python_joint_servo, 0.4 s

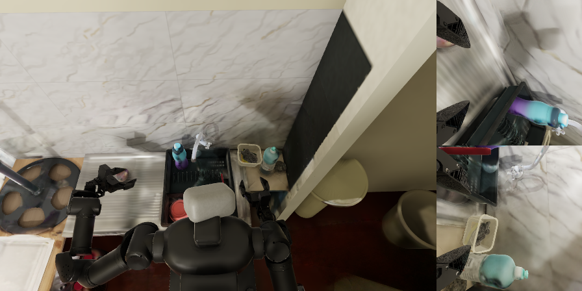R joints 46 -12 -6 -148 -14 20 2, 380 -222 164, 96 15 -24, 15 -99 -3, 92. L joints 26 54 31 -106 33 30 -50, 441 426 129, 63 -52 -58, -64 -77 0, 92. Camera -158 -23 1375, 52 -2 -85, -4 -100 1
right.servo_j([0.806, -0.216, -0.099, -2.578, -0.243, 0.343, 0.034])
right.gripper.move(0.092)
left.servo_j([0.449, 0.938, 0.549, -1.855, 0.569, 0.523, -0.879])
left.gripper.move(0.092)

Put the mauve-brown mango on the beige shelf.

left.servo_j([-0.032, 1.246, 0.026, -1.305, 0.450, 0.297, -1.173])
